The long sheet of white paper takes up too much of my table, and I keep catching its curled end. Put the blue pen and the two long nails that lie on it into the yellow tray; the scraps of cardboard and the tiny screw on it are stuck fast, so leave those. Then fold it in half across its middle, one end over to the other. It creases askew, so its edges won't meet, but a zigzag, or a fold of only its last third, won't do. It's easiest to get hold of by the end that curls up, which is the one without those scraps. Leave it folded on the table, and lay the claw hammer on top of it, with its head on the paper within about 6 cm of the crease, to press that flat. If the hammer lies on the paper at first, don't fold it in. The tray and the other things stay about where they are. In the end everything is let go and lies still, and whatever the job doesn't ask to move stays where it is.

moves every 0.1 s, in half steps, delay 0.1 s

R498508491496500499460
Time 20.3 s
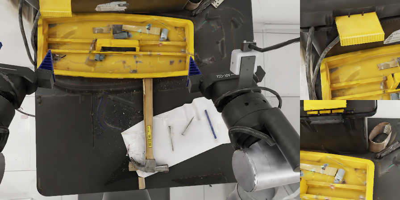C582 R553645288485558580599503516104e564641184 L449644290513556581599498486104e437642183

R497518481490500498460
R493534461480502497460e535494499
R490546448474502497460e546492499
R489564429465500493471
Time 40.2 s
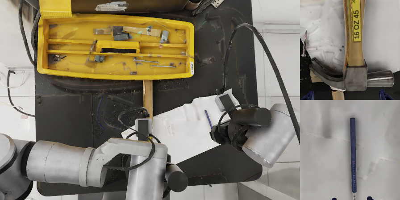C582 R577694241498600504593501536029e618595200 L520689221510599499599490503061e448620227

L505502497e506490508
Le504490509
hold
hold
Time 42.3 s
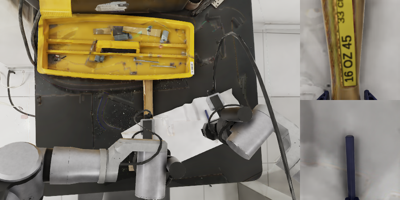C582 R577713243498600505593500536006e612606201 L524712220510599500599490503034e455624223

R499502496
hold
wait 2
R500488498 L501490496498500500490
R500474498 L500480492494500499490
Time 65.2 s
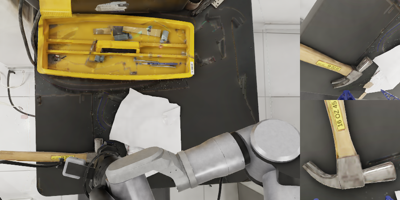C582 R481690218462593502517505598060e566609234 L425666242548588504565461565000e379564190

R472510487508476500500
R489506493504488499500
R495500495
hold
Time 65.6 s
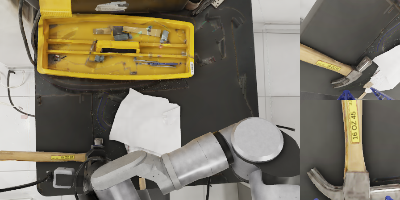C582 R476692216463593501504500600060e559609235 L425666242548587504565461565000e379564190

Re501506496
Re503508495
R497500497
hold
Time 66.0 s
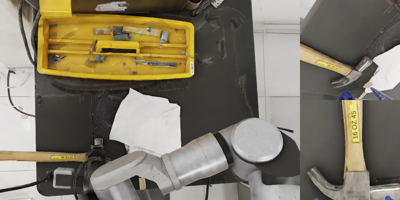C582 R477691216463593501503500600060e559610235 L425666242548587504565461565000e379564190

hold
hold
R496512501
R491524502
R483548504
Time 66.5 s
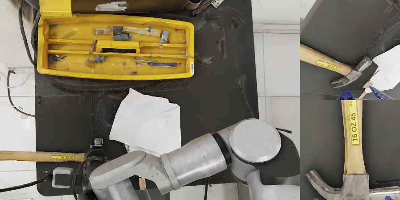C582 R476693216463593501503500600060e558611234 L425666242548587504565461565000e379564190

R476568506
R478572505
R481566503
R485548500
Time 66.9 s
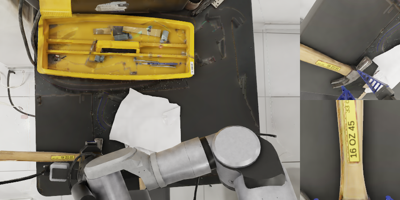C582 R470705217463593501503500600060e554616230 L425666242548587504565461565000e379564190

R491534502e491524477
R494524500e497520481
R494518499
R496508501500500500460
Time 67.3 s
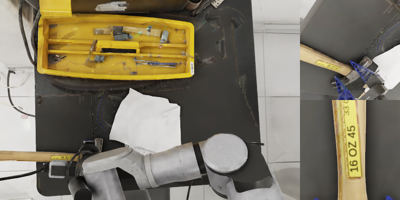C582 R468712217463593501503500600060e551620227 L425666242548587504565461565000e379564190

R500502500500498500460
R500500498500498500460
R500502498500500500467
R502502499500500500467
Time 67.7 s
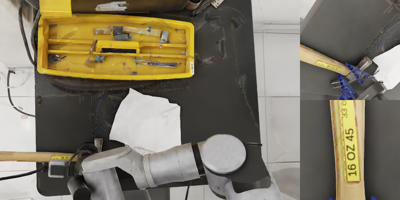C582 R468712218463593501502500600034e550620226 L425666242548587504565461565000e379564190

R502500499500500500467
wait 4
R500488500
R500478500
R495452503
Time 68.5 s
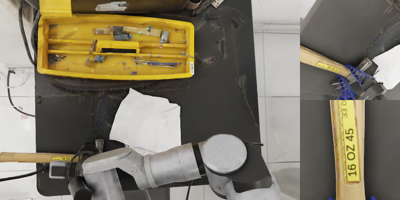C582 R469711217464593501502500600034e551620227 L425666242548587504565461565000e379564190

R495430505
R508428510501502504490
R522436512
R547458518501506504490e564490506
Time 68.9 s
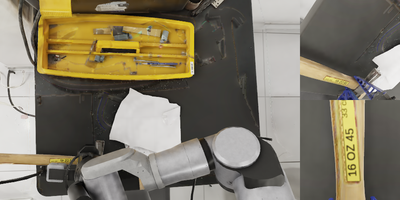C582 R471700218463593501504500600034e556616230 L425666242548587504565461565000e379564190

R562474524500510506490e584496494
R586490528500514506490
R595494530502514507490
R600494529500514506490
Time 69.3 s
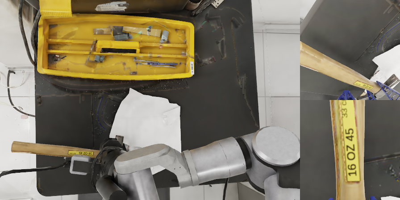C582 R487696223461592505511499599034e573613229 L425666242548587504565461565000e379564190

R600496527500514506490
R599496531502514507490e607468453
R599496531500514506490e600462447
R597496533500514506490
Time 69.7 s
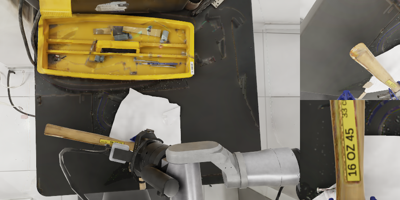C582 R509696229458590510522500598034e595606222 L425666242548587504565461565000e379564190

R594496534502514507490
R578510528503512505490
R561524522501508504490
R535540515
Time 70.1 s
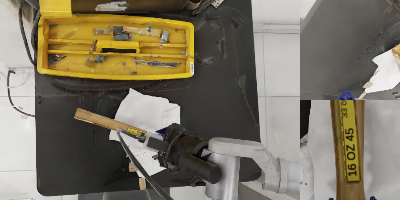C582 R527698235456588514530500595034e609599214 L425666242548587504565461565000e379564190

R526552513502504500490
R507544506e493530488
R501534502
R494520507
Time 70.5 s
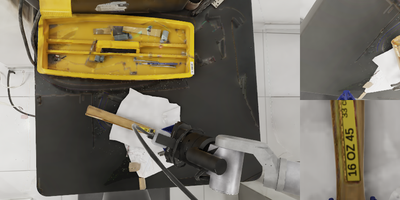C582 R532707236456588515532500595034e609601211 L425666242548587504565461565000e379564190

R494514507
R495506505
R495500503
R495498503
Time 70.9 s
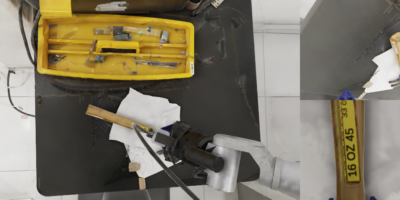C582 R531710236455588515532500595034e608603210 L425666242548587504565461565000e379564190

R495498503
R495498503
R495498503
R497498503
R499498504
R499498504500500500523
R500498502500500500523
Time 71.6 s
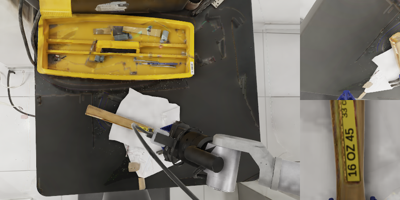C582 R531710236455588515532500595035e608603210 L425666242548587504565461565000e379564190

R500500502500500500519
hold
hold
hold
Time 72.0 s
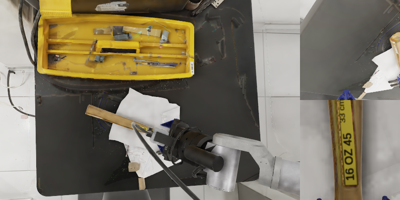C582 R531709237455588515532500595055e608603211 L425666242548587504565461565000e379564190

hold
R502486500
R500472500
R500442500
R500420502
R497410503
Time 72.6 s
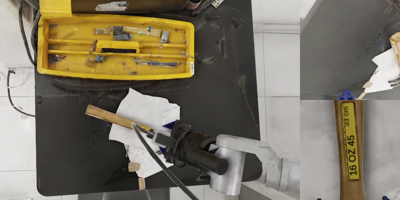C582 R531702236455588515532501595055e610598211 L425666242548587504565461565000e379564190

R498410501
R498430501
R497452503
R500478502
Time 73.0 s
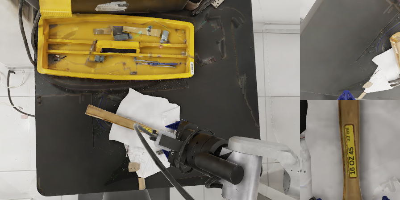C582 R531686236455588515532500595055e614589212 L425666242548587504565461565000e379564190

R500492502
hold
hold
L500500500500500500540
L500500500500500500540
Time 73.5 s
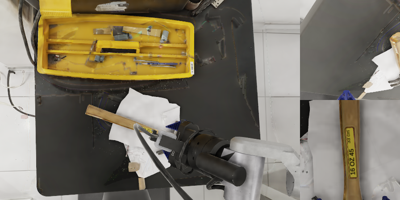C582 R530685236455588515532500595055e614587212 L425666242548587504565461565005e379564190

L500500500500500500540
L500500500500500500524
L500500500500500500511
hold
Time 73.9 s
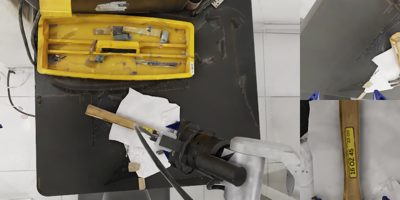C582 R531685237455588515532500595055e614587212 L425666242548587504565461565053e379564190

hold
hold
hold
hold
